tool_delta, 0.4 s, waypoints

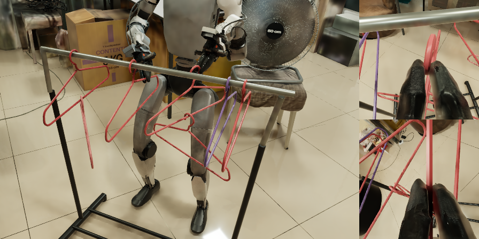R -92 487 974, 19 45 -87, -81 57 11, 6. L 82 408 899, -48 45 -76, -84 0 53, 6. Camera 1317, 3 55 83, 100 -5 0

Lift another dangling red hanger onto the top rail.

R499500500500500500494 L516479488515496493494
